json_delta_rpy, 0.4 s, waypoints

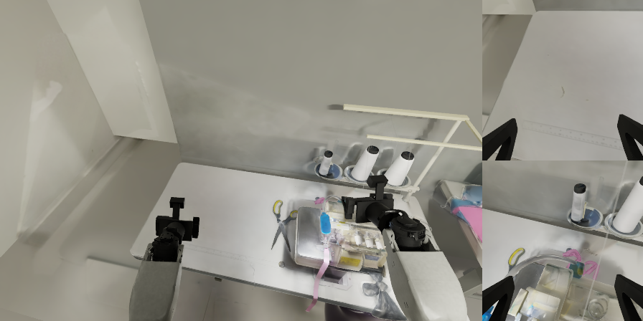R 600 -295 352, 87 7 -50, 8 -100 0, 89. L 596 284 248, 80 7 -60, -1 -99 -12, 89. Base. Camera 155 60 975, 71 2 -71, 0 -100 -2

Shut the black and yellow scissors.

{"right": {"position": {"x": 0.1, "y": 0.0, "z": 0.1}, "rotation": {"roll": 0.0, "pitch": -0.1, "yaw": 0.0}}, "left": {"position": {"x": 0.0, "y": -0.2, "z": 0.1}}, "base": {"forward": 19.7, "left": 1.3, "turn_left": 1.0}}
